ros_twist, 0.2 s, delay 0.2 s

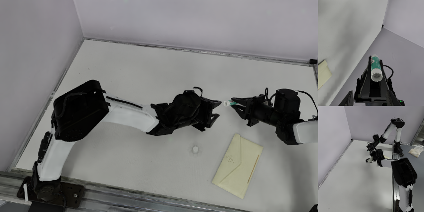R 381 -160 125, 54 77 -35, 52 2 85, 18. L 329 -95 144, 60 -71 -36, 52 0 86, 43. Camera -215 9 863, 59 10 -80, 16 -99 0

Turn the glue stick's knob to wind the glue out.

right_twist: {linear: {x: 0.000, y: 0.000, z: 0.000}, angular: {x: 0.01, y: 0.01, z: 0.00}}
right_gripper: {position: 0.000}
left_twist: {linear: {x: -0.001, y: 0.000, z: -0.002}, angular: {x: 0.00, y: 0.00, z: 0.00}}
left_gripper: {position: 0.044}
